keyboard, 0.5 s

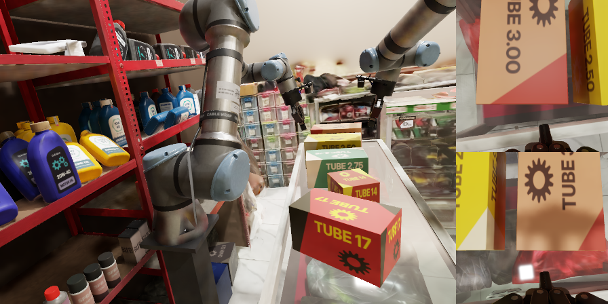R 524 276 1056, -25 96 12, 42 0 91, 0. L 290 278 1165, 25 96 -12, -42 0 -91, 0. Camera 405, -4 28 96, 99 15 0

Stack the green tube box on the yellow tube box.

R> a47 f3 s111 q4 L> a49 f3 s131 q5
